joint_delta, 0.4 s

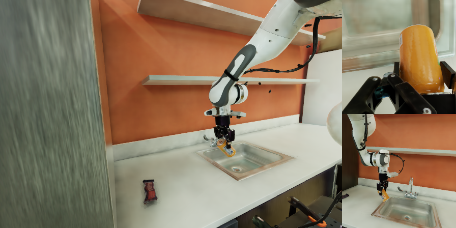R joints -25 9 20 -132 -9 136 -85, 502 -48 124, -7 -5 -100, -99 8 7, 57. Camera -51 478 407, 92 -37 -14, -38 -92 -4

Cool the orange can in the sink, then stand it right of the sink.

R579653380653185411751460
